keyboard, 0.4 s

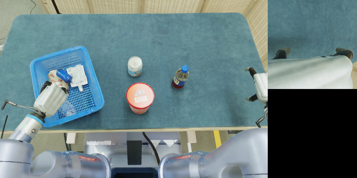R 463 667 343, -12 88 45, -6 -46 89, 104, tips -5 74 138, -12 162 141, -21 84 90, -36 87 74, -51 84 64. L -316 666 299, -40 79 47, 72 -5 69, 28, tips 8 96 116, 29 121 145, 29 83 90, 42 89 75, 56 85 62. Camera 841, 1 90 43, 100 -1 0

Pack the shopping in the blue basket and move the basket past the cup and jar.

L> d3 s4 k1 e2 j3 x28
